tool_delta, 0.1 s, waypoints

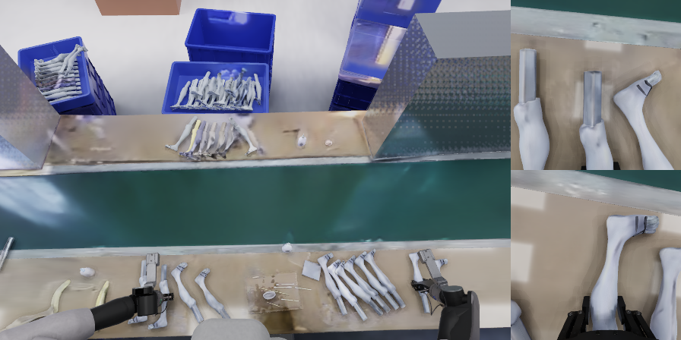R 654 1280 214, 9 93 34, 98 -15 13, 33. L -339 1285 155, -2 99 14, 99 0 14, 32. Camera 1309, 1 87 49, 100 -1 0

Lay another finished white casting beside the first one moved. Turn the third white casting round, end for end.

R500499499500500500519 L500500500500500500519
